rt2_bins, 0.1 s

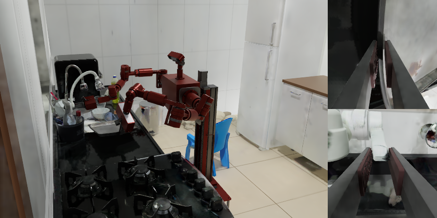R 799 -161 108, 99 0 -13, 0 -100 2, 19. L 534 291 71, 13 -45 -88, 16 -87 47, 7. Base. Head 11 39. Camera 787 1847 785, -30 -89 -34, -95 32 0

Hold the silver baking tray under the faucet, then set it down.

0 127 128 132 128 128 128 218 129 147 128 124 127 131 255 128 128 128 128 128
